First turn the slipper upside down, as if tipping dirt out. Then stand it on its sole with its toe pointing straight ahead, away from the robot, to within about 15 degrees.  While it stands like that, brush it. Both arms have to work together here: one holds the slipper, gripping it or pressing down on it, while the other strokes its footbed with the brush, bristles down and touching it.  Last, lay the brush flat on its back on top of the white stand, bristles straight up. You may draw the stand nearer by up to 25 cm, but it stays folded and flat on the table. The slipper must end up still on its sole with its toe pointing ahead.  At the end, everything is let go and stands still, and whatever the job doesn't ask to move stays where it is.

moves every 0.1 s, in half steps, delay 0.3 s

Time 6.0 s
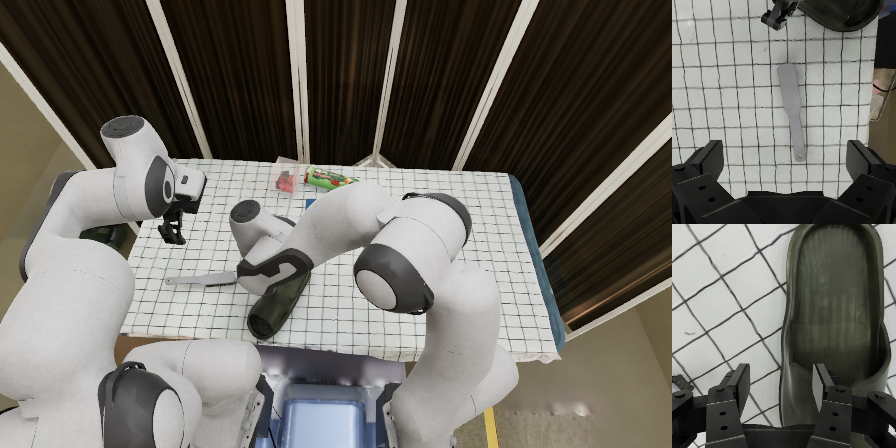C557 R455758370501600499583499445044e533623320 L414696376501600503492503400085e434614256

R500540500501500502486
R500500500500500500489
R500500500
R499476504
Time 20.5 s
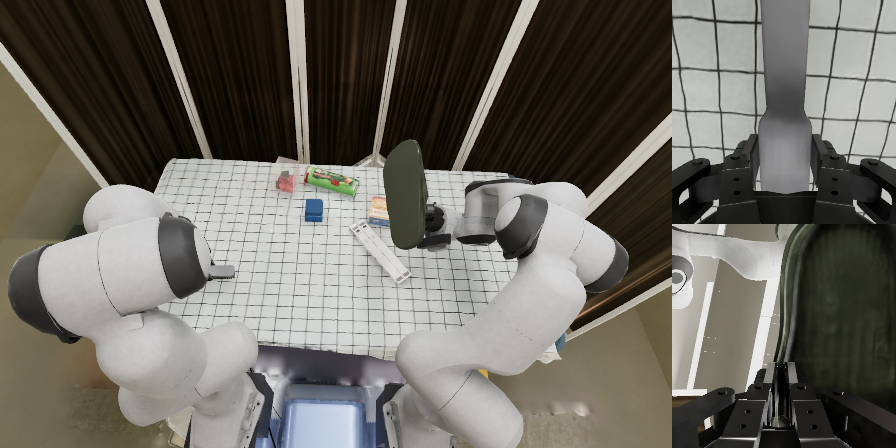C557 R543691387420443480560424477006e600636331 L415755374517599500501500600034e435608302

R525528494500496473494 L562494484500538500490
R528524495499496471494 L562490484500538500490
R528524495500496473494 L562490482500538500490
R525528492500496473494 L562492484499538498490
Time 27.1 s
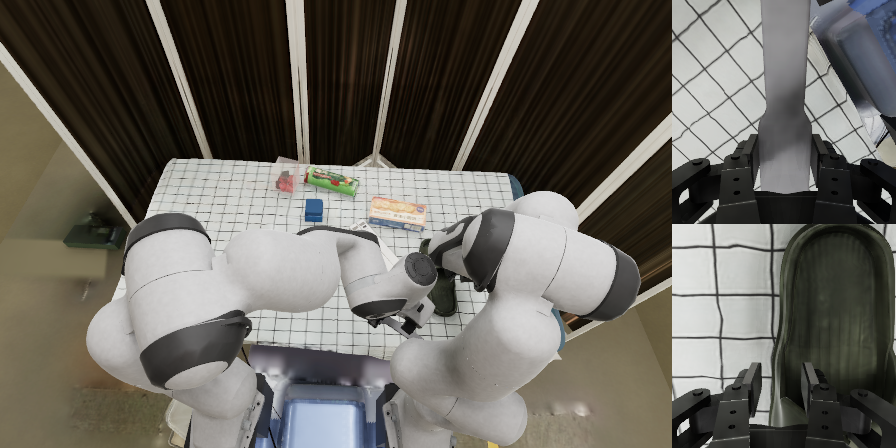C557 R602763374497600499400497503029e574613308 L536742338489599509436500423034e455609298

R491474524494498521500 L556504518500522500490
R491478530495498523494 L553508521498522501490
R484492528492498528494 L556506524500528500490
R489494531493498525500 L554506516502524499490
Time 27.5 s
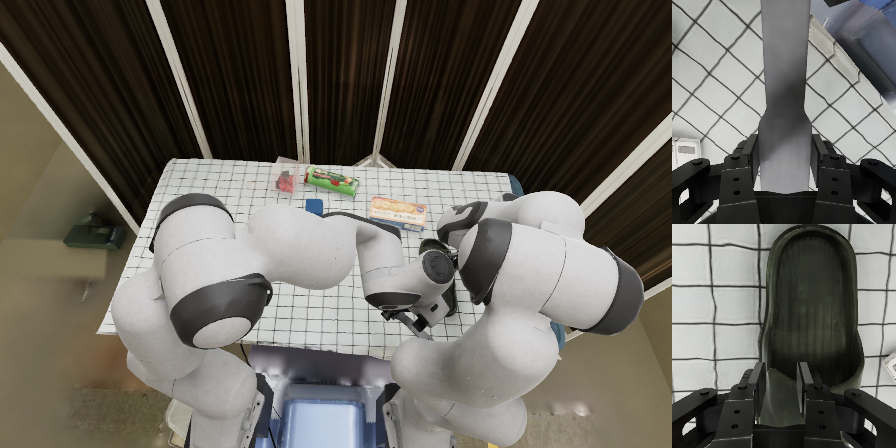C557 R600754377486599496401487503023e572611304 L547744341491599511424500435034e460613309

R492494534493498523494 L554510516501524502490
R483498533492496528494 L557506522501528502490
R485500532493496525500 L553504521500522500490
R493508536493498525495 L555508520500522500490
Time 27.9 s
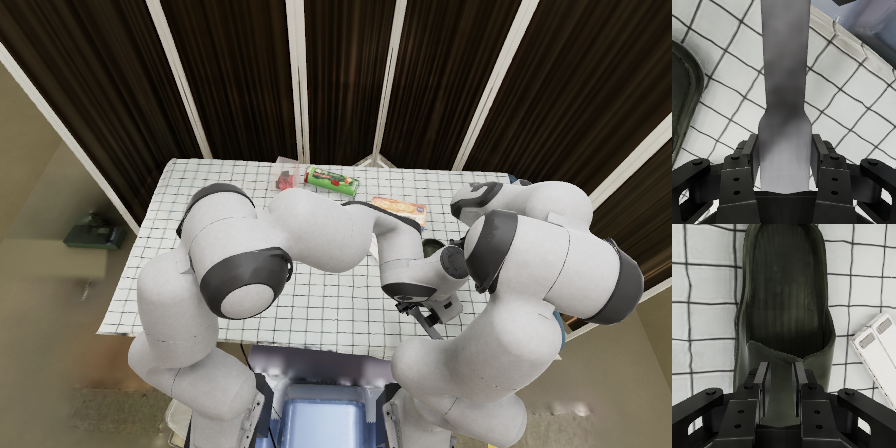C557 R598752382470595492405470502016e576613309 L558746345493599512413500450034e466618319

R488512533492498528495 L557508522501528502490
R486512534491498524500 L556506518500522500490
R494516533492498521495 L554508518501522502490
R488514527493498523495 L557506522502530499490
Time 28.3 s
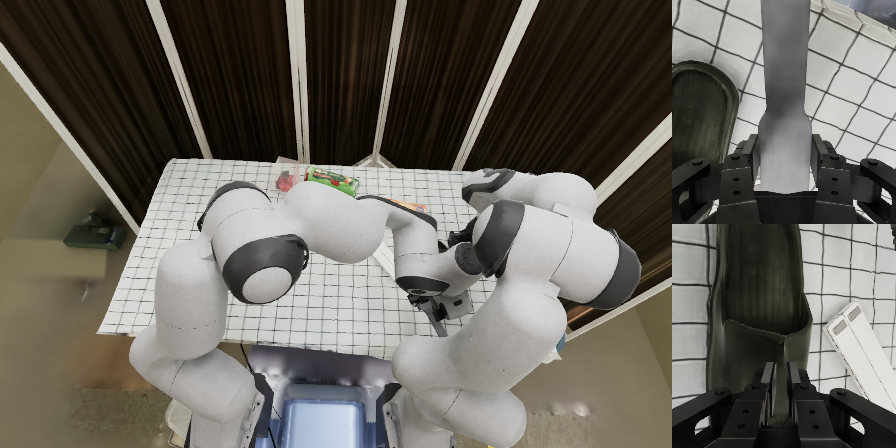C557 R594752388453587487412453502008e582618317 L569747349496599513405500468034e471623325

R490514526496498520500 L554504518500524500490
R498520521496498514500 L552518519498520501490
R496516514497500509500 L553524521501526502490
R496508508497500505500 L541518516502516499490
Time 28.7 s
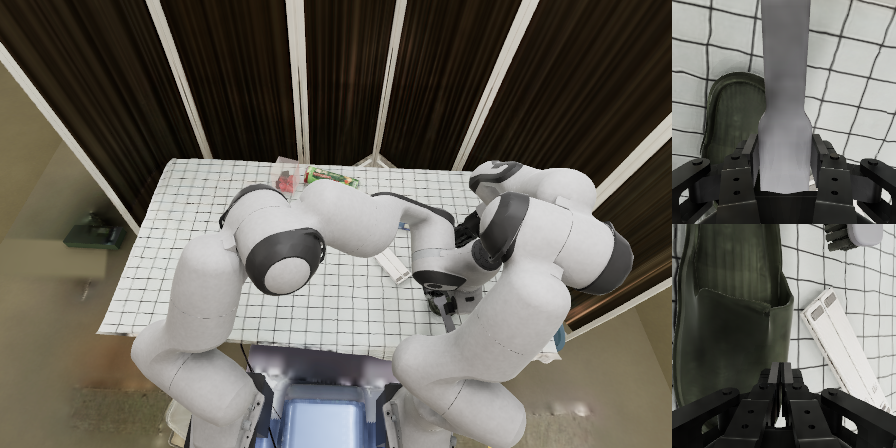C557 R591756394440578482421439504002e589626325 L581748353498599514401500486034e477631331

R501512504 L521534508501506502490
R502512499 L508544506501506502490
R502516499 L513546506500506500490
R500516500 L512542505
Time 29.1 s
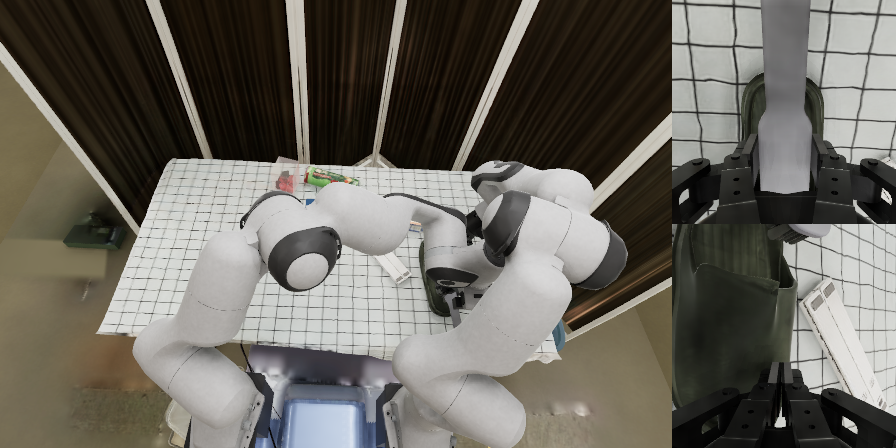C557 R591759397436574480424435504002e593631330 L589752356500599513400500499034e483638335

R500510500 L504526505
R503508501 L503524501
R502510499 L504526499
R502510499 L504520501
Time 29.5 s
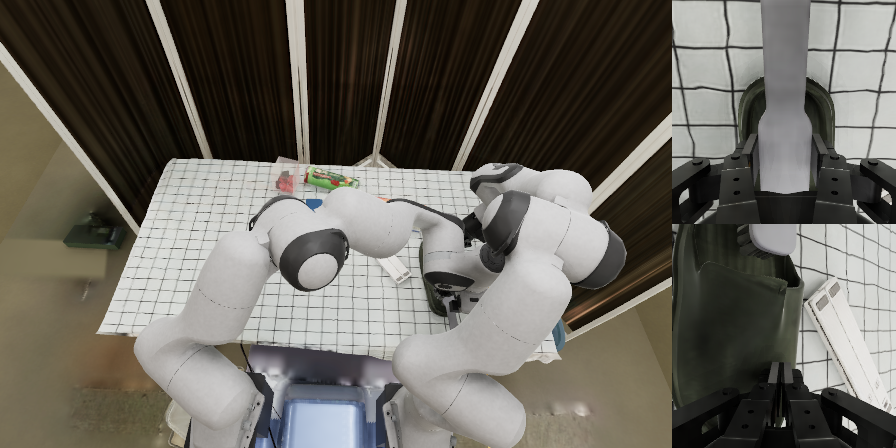C557 R591761397436574480424435504002e593632330 L590761357500599513400499503034e486643337

R502510499 L503514503
R502512499 L503512501
R502512499 L502514499
R502514499 L502516499
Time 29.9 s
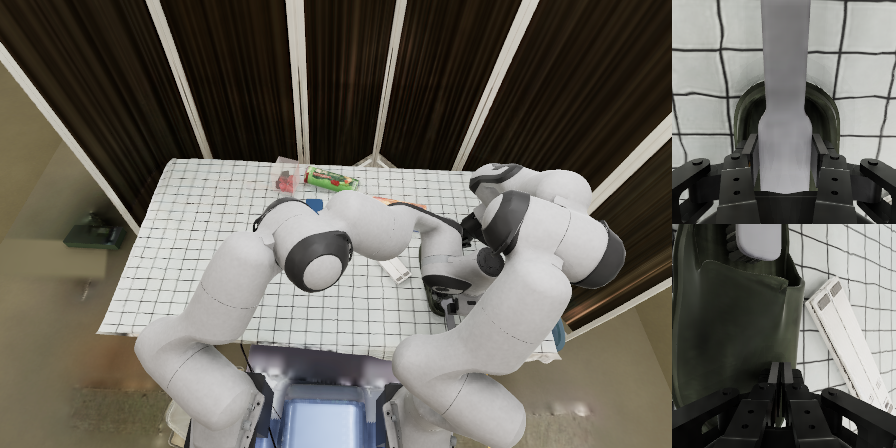C557 R590762397436574480424435504002e593632331 L590766357500599513400499503034e488646337

R502514499 L503514501
R502514499 L503510501
R503514501 L503510501
R502514499 L503510501
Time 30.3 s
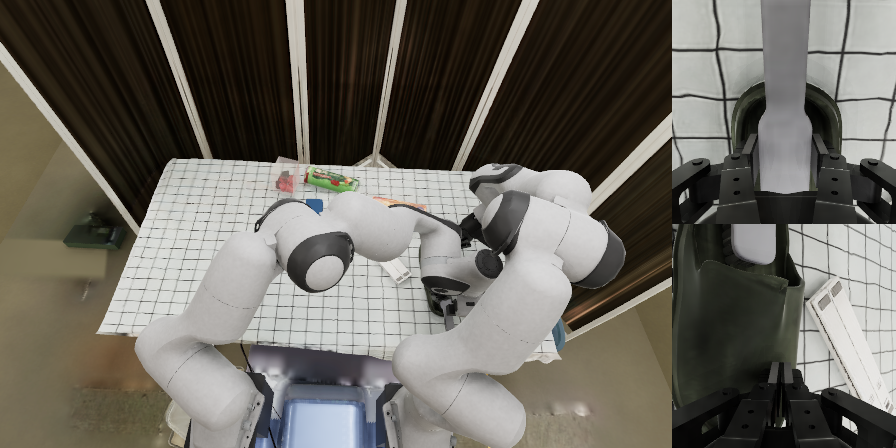C557 R590762397436574480424435504002e593632331 L590768357500599514400499503034e488647337

R502514499 L503510501
R502514499 L503510501
R502514499 L502510499
R502514499 L502510499
R502514499 L502510499
R502514499 L502510499
R502514499 L502510499
R502514499 L502510499
R502514499 L502510499
R502512499 L502510499
R502512499 L503510510
R502512499 L504510518
R502510499 L502510539
R502510499 L500510552
R502510499 L498512559
R502510499 L499512557
R502510499 L499510536
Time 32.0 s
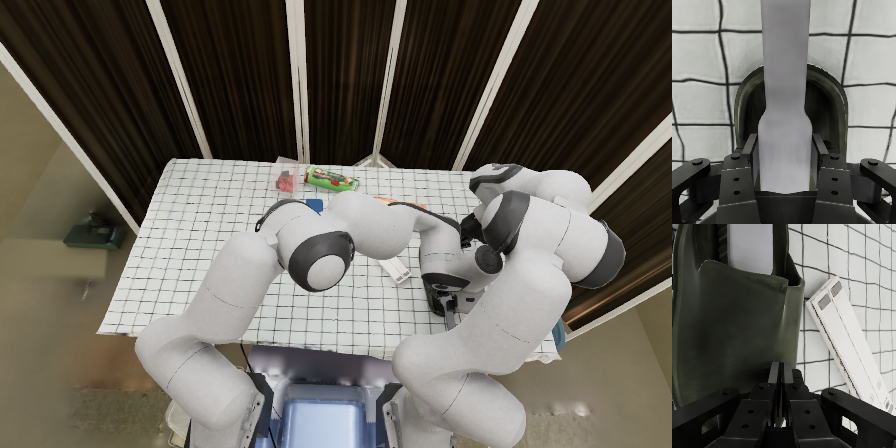C557 R590762397436574480424435504002e593632331 L591768362500599514400500503034e489648338

R502510499 L498510521
R502510499 L496508489
R502510499 L497508465
R502510499 L496506440
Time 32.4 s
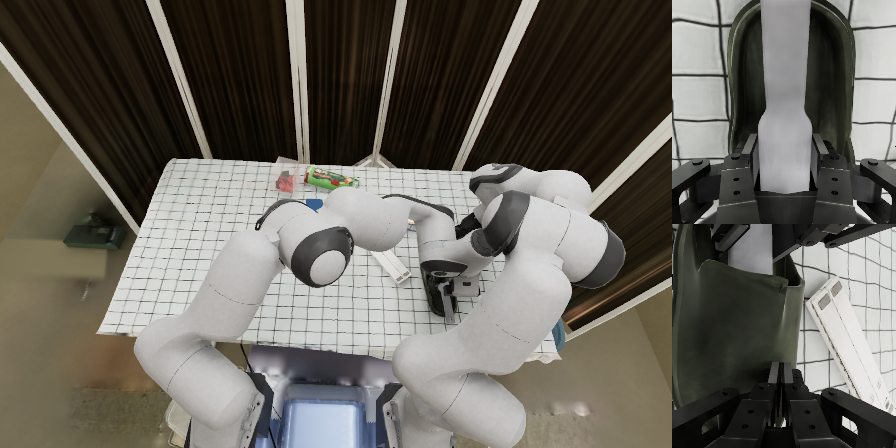C557 R590762397436574480424435504002e593632331 L591769372500599514400500502034e488651341

R502510499 L496506423
R502510499 L495508432
R502510499 L495508445
R502510499 L495510477
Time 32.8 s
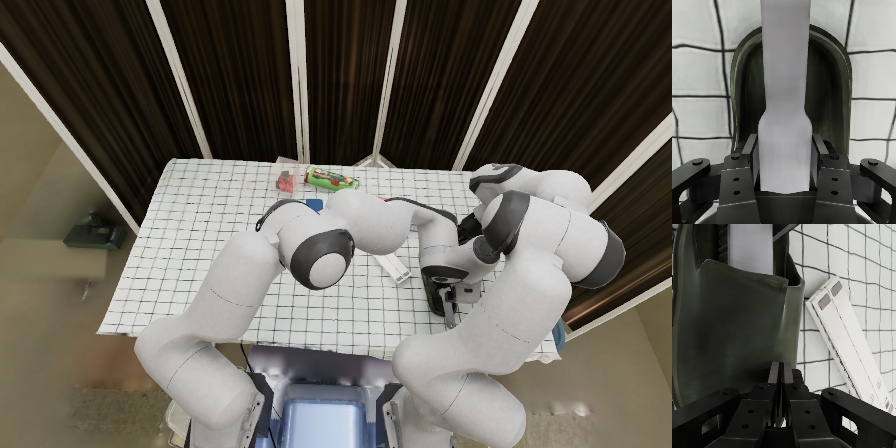C557 R590762397436574480424435504002e593632331 L591768365500599514400500503034e489649339

R502510499 L495510497
R502510499 L496510528
R502510499 L498510553
R502510499 L499512570
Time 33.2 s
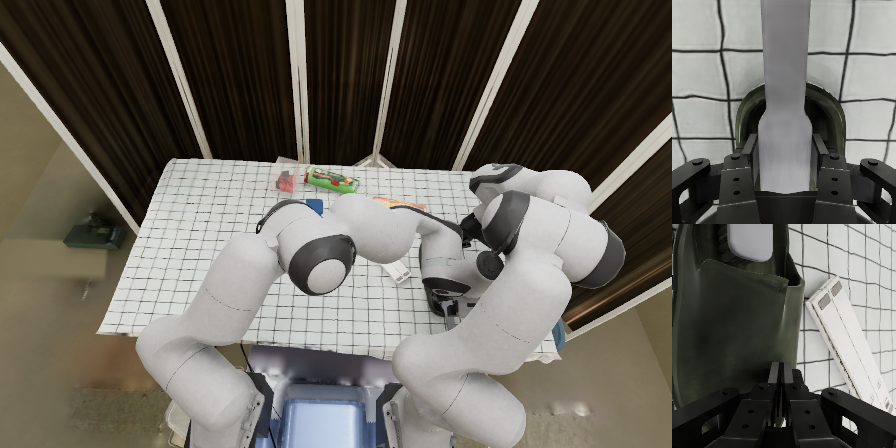C557 R590762397436574480424435504002e593632331 L591768357500599514400500503034e489647337

R502510499 L500512565
R502510499 L499512542
R502510499 L498510528
R502510499 L499508496
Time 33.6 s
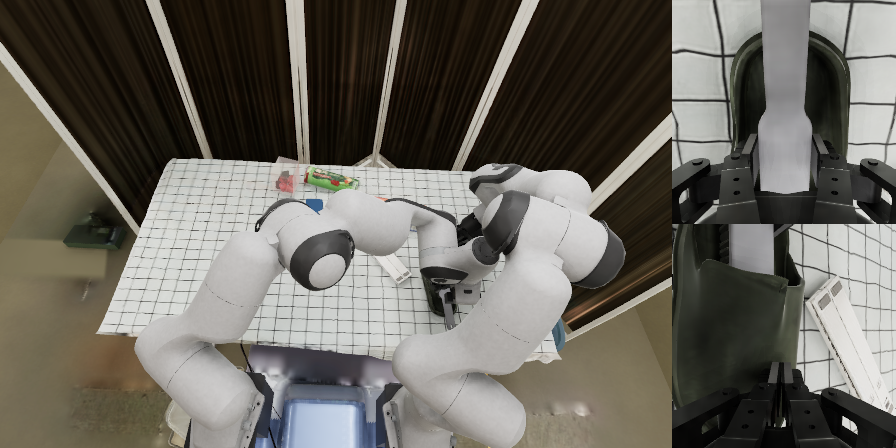C557 R590762397436574480424435504002e593632331 L591768367501599514400500502034e489649339

R502510499 L498508473
R502510499 L497506444
R502510499 L495506426
R502510499 L494508428
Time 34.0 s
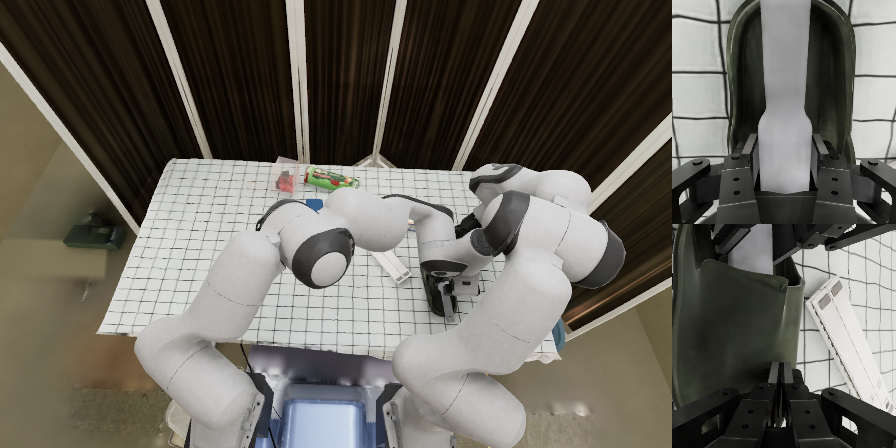C557 R590762397436574480424435504002e593632331 L591769371500599514400500503034e489651340

R502510499 L494508441
R502510499 L497508470
R502510499 L496510489
R502510499 L499510523
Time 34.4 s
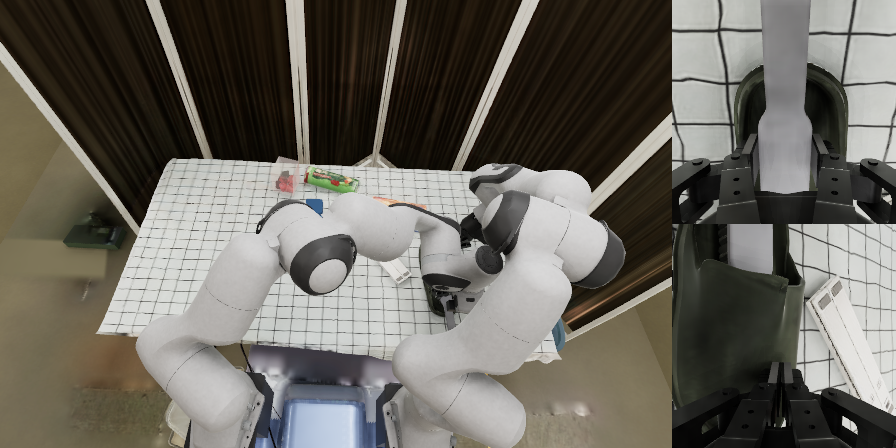C557 R590762397436574480424435504002e593632331 L591768360500599515400500503034e490647337

R502510499 L498512547
R502510499 L499512568
R502510499 L498512566
R502510499 L499512549
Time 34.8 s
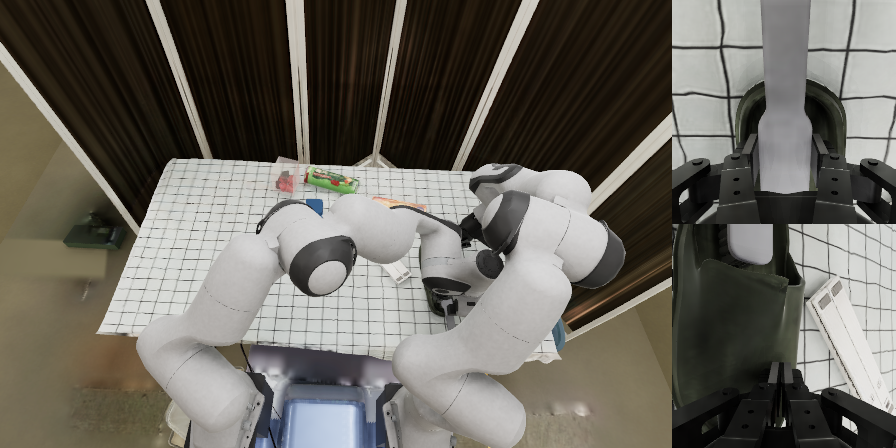C557 R590762397436574480424435504002e593632331 L591768358500599514400500503034e490647336

R502510499 L498510534
R502510499 L499510503
R502510499 L498508480
R502510499 L496506449
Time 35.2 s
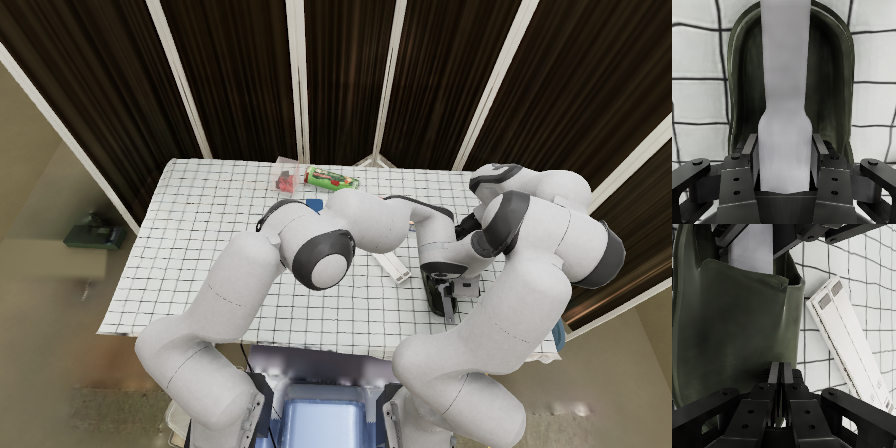C557 R590762397436574480424435504002e593632331 L591769371500599514400500502034e489650340

R502510499 L496506428
R502510499 L495506426
R502510499 L494508437
R502508499 L495496458
